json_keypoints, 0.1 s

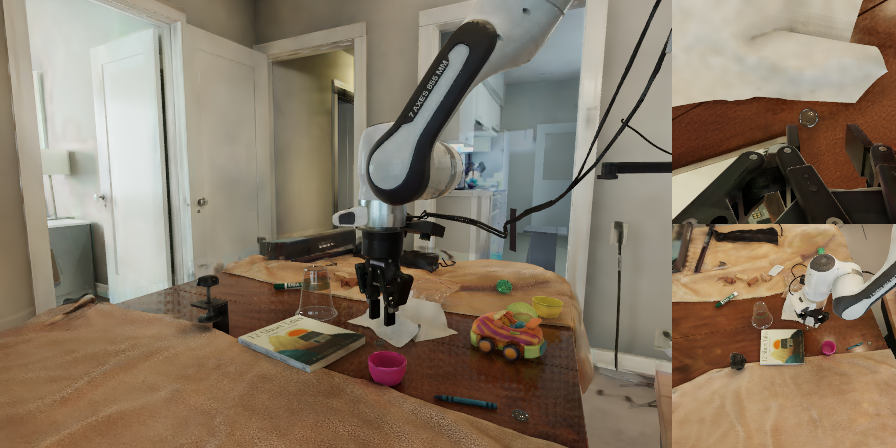R 545 -52 56, 0 0 -100, -94 35 0, 40. Camera 203 552 315, 59 -80 -12, -80 -59 -1
{"arm": {"points": [545.3, -51.9, 176.4, 573.0, -63.0, 56.3, 516.9, -41.9, 56.4]}}

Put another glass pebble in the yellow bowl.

{"arm": {"points": [550.3, -49.6, 171.5, 577.8, -60.6, 51.5, 522.0, -39.7, 51.5]}}
